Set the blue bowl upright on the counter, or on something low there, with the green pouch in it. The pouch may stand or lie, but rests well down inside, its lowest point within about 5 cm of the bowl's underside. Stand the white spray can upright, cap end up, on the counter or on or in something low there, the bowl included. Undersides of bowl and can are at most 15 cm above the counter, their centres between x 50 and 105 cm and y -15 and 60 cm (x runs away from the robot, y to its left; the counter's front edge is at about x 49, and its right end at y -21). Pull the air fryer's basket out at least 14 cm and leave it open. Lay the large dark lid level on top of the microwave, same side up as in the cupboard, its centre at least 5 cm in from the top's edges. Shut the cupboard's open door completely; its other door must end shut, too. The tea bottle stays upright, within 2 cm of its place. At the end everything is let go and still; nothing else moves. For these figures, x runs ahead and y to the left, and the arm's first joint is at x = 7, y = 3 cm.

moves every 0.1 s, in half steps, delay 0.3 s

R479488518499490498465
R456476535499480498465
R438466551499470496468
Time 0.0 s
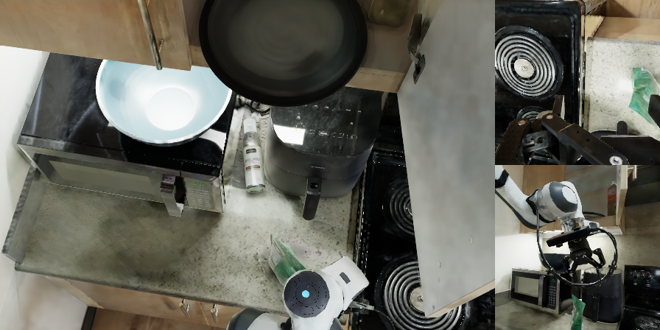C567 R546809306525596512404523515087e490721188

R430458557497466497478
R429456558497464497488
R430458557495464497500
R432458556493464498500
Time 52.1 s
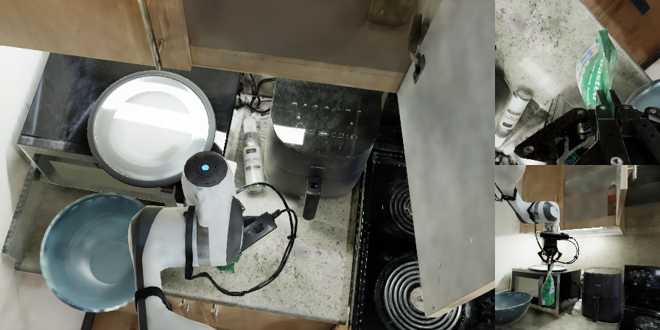C567 R483804341501600499419500441006e489718224

R402498515501508504493
R418498515501506504493
R415498515500506503493
R414498516500506503493
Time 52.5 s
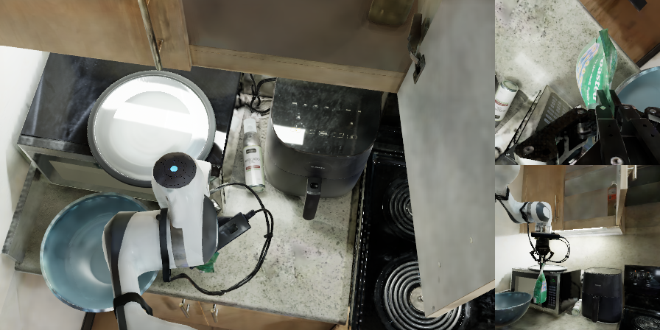C567 R471804341501600499419501441006e488718224

R404498517500506503493
R421498515501506502493
R419498516501506502493
R416498516502506499493
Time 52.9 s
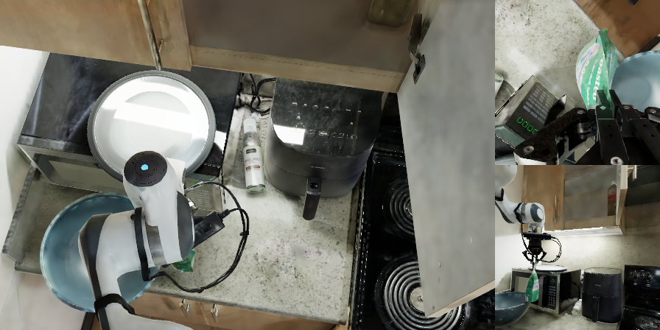C567 R459804342500600499419499441006e487718227

R406498517502506499493
R422498517
R419498516
R416498519
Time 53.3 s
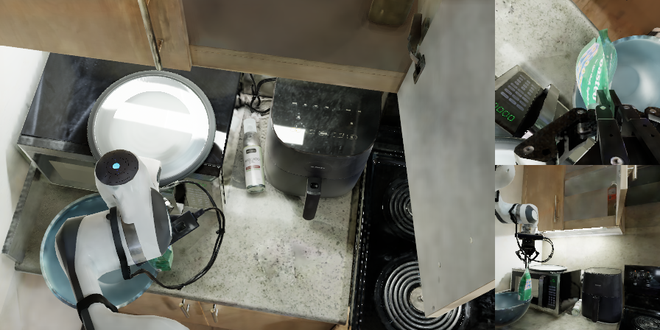C567 R448804342500600499419499441006e487719230

R405498518
R421500518
R419510516
R416518516
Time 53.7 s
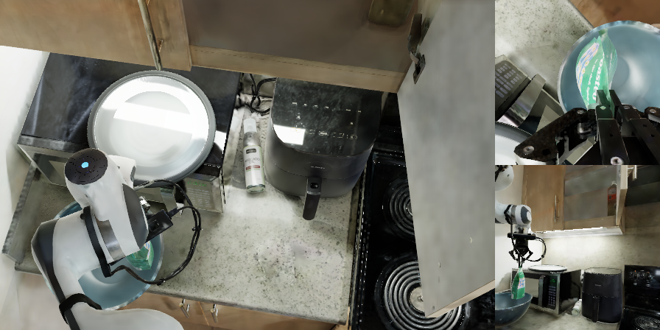C567 R437804343500600499419500441006e486720234

R406526517
R424522515
R436544515
R451564516
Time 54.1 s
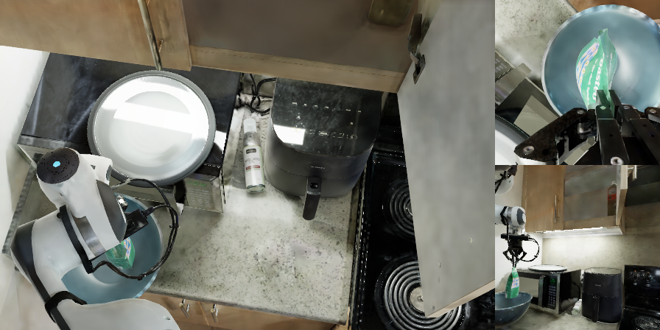C567 R426805343500600499419500442006e485722240

R455582518501506502493
R459568517504506502493e482518531
R468576515505504503493e482514526
R478584511507504502493
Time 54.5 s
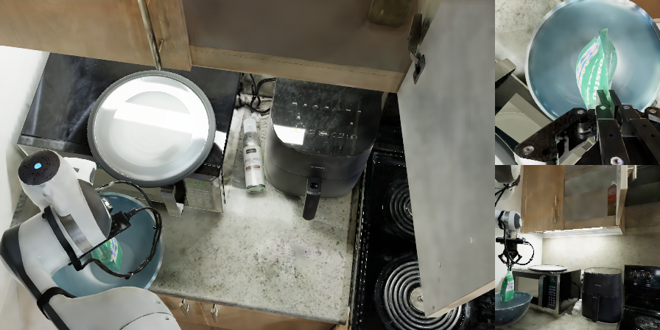C567 R418811343501600497419499442006e484724246

R485588507507504502493
R492578507506506500493
R494570505507506499493
R492560507507506499493
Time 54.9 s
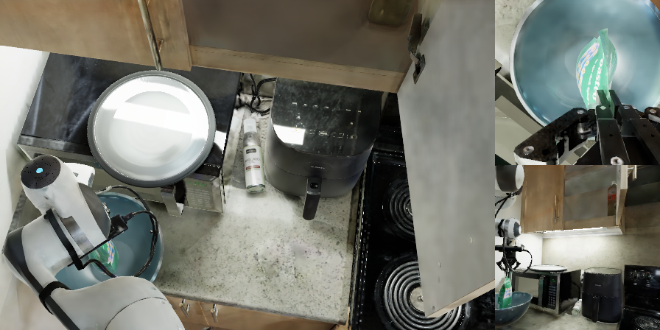C567 R414823345500600496419498441006e482727252

R491554505507504499493
R490548503507504499493
R490540503508504501493
R491534505508506501493
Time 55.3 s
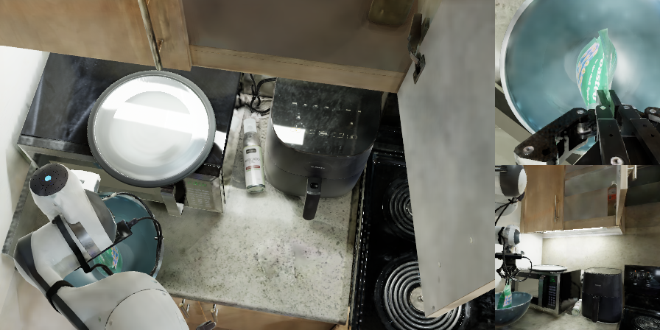C567 R415832345500600496419498442006e482729254

R491530505508506501493
R493528504507506499493
R493530504507504499493
R491530502506504500493
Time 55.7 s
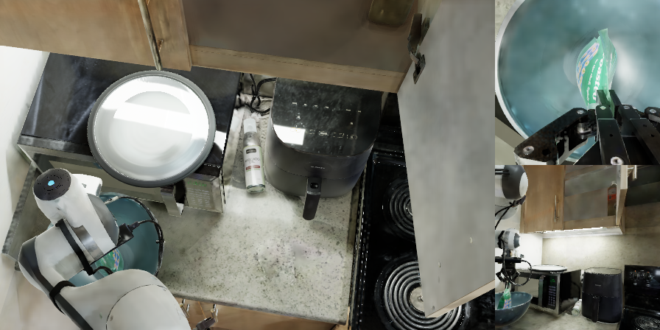C567 R415836345500600496419498442006e482730256

R490526503506504500493
R490520503506504500493
R491514505508504501493
R491512505508504501493
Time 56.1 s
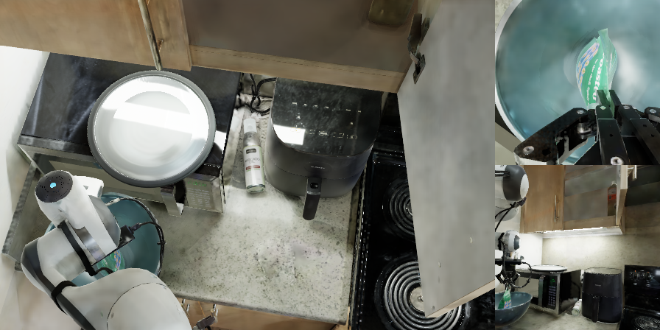C567 R415839345500600496419498442006e482730257

R493510504507504499493
R493510504507504499493
R493508501506504500493
R496506498
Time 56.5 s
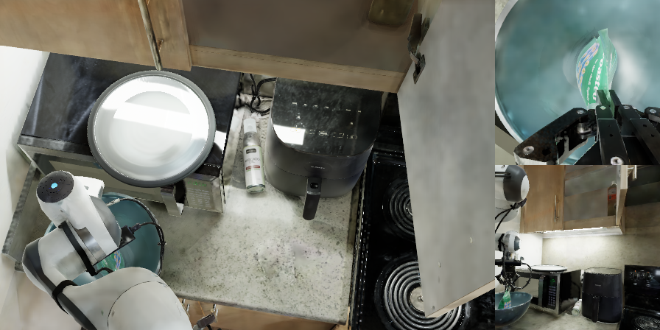C567 R414840345500600496419498442006e482731257

hold
R504500499
R506500498
R506500498
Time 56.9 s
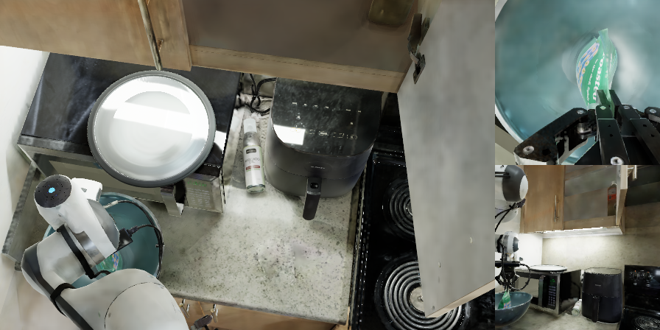C567 R413841345499600499418499443006e481731257

R505500496
R505500496
R503500497
hold
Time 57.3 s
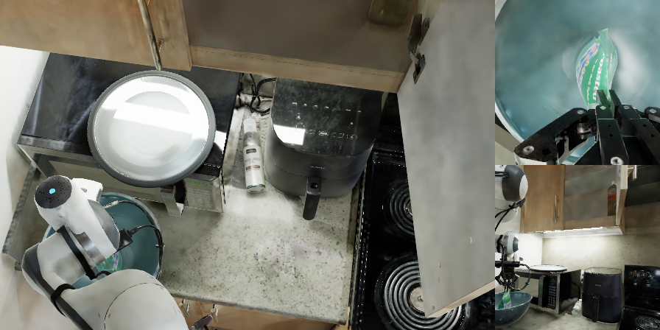C567 R413841346499600499418499443006e481730257

hold
hold
R500500497499500498540
R500498497499500498540
R500498497499500498540
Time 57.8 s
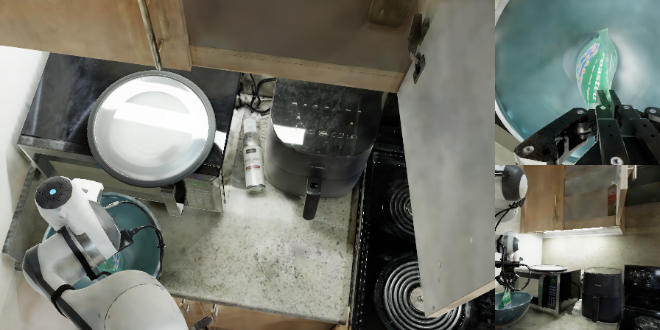C567 R414841345499600500417499444006e481730257

R499496498499500498540
R500464500500500500539
R500432500500500500530
R526402499500502500520
